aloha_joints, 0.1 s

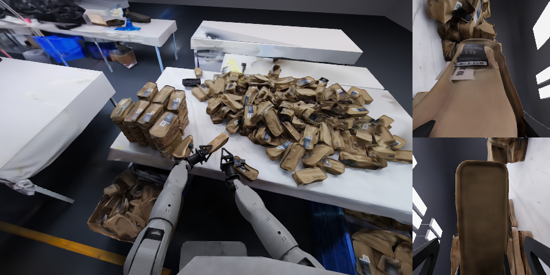R joints 0 -11 29 74 -104 9 21, 604 -40 167, 96 27 1, 1 0 -100, 89. L joints 10 4 -8 -58 71 45 32, 634 33 163, 58 -81 -1, 1 -1 100, 61. Torso joints -135. Base. Camera 161 59 926, 60 0 -80, 1 -100 0
[0.174, 0.073, -0.145, -1.017, 1.248, 0.778, 0.564, 0.68, -0.007, -0.189, 0.510, 1.292, -1.810, 0.165, 0.375, 0.99, -0.135, 0.000, 0.000, 0.000]

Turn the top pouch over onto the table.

[0.174, 0.073, -0.145, -1.017, 1.248, 0.778, 0.564, 0.23, -0.041, -0.178, 0.512, 1.234, -1.817, 0.162, 0.378, 1.00, -0.135, 0.000, 0.000, 0.000]
